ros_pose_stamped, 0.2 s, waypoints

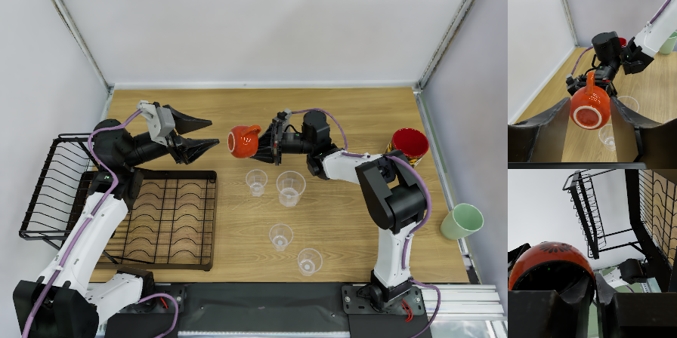R 336 39 205, 8 99 -7, -25 -5 -97, 6. L 286 114 358, 36 -93 9, -91 -37 -17, 44. Camera -169 1 969, 51 2 -86, 1 -100 -2
right_pose: {position: {x: 0.3364, y: 0.0388, z: 0.2054}, orientation: {x: -0.721, y: 0.118, z: 0.056, w: 0.681}}
right_gripper: {position: 0.0058}
left_pose: {position: {x: 0.2863, y: 0.1145, z: 0.3575}, orientation: {x: 0.522, y: -0.428, z: 0.644, w: 0.361}}
left_gripper: {position: 0.0437}

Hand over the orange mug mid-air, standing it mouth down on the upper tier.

right_pose: {position: {x: 0.3353, y: 0.0403, z: 0.2252}, orientation: {x: -0.708, y: 0.089, z: 0.047, w: 0.699}}
right_gripper: {position: 0.0000}
